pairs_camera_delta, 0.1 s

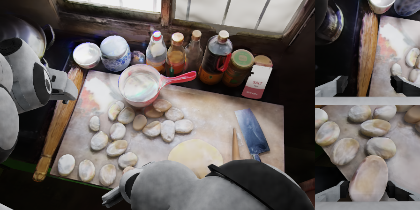R -87 262 839, -18 26 95, 84 -46 28, 62. L -359 -15 854, 0 45 89, 100 3 -2, 78. Camera 889, 0 -45 -89

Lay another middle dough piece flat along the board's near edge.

R: position x=-6 y=-1 z=+3 rotation rx=+1.0 ry=+0.1 rz=-0.1 grip=+15 | L: rotation rx=+0.0 ry=+0.0 rz=+0.0
